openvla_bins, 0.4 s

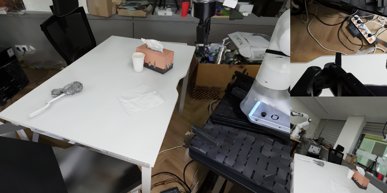R 225 -192 730, 15 80 58, -40 59 -71, 66. Camera 635, 0 -80 -61

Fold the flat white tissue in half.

87 147 192 132 152 158 92
